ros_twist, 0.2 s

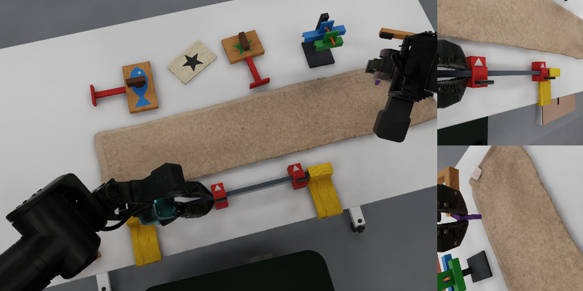R 524 -389 107, 44 -23 -87, 46 89 0, 8. L 348 32 27, 0 -71 -71, -100 -2 1, 10. Camera 170 50 856, 33 -8 -94, -23 -97 0

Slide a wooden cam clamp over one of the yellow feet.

right_twist: {linear: {x: -0.140, y: 0.042, z: 0.004}, angular: {x: 0.01, y: -0.02, z: -0.70}}
right_gripper: {position: 0.000}
left_twist: {linear: {x: 0.000, y: 0.000, z: 0.000}, angular: {x: 0.00, y: 0.00, z: 0.00}}
left_gripper: {position: 0.000}
